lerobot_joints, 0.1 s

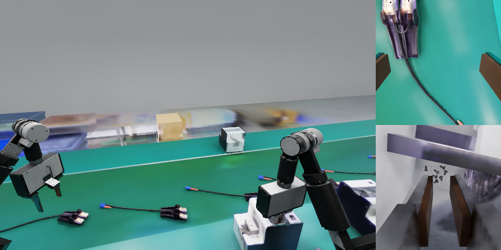R joints 159 -88 -107 -83 31 146 12, 553 -274 116, 1 0 -100, 32 -95 0, 12. L joints -145 -71 115 -90 -44 132 68, 648 524 146, 0 0 -100, -99 17 0, 70. Torso joints 496. Base. Camera 117 -1 626, 94 1 -34, 0 -100 -2
{"right_j1.pos": 158.7, "right_j2.pos": -87.7, "right_j3.pos": -106.6, "right_j4.pos": -82.9, "right_j5.pos": 30.6, "right_j6.pos": 146.4, "right_j7.pos": 11.5, "right_grip.pos": 17, "left_j1.pos": -145.2, "left_j2.pos": -70.5, "left_j3.pos": 114.6, "left_j4.pos": -89.9, "left_j5.pos": -43.9, "left_j6.pos": 131.9, "left_j7.pos": 67.8, "left_grip.pos": 94, "t1.pos": 496.2, "forward.pos": 0.0, "left.pos": 0.0, "turn_left.pos": 0.0}

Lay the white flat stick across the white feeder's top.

{"right_j1.pos": 161.1, "right_j2.pos": -88.0, "right_j3.pos": -104.9, "right_j4.pos": -85.8, "right_j5.pos": 31.1, "right_j6.pos": 148.2, "right_j7.pos": 12.4, "right_grip.pos": 16, "left_j1.pos": -145.2, "left_j2.pos": -70.5, "left_j3.pos": 114.6, "left_j4.pos": -89.9, "left_j5.pos": -43.9, "left_j6.pos": 131.9, "left_j7.pos": 67.8, "left_grip.pos": 94, "t1.pos": 496.2, "forward.pos": -0.2, "left.pos": 0.0, "turn_left.pos": 0.0}
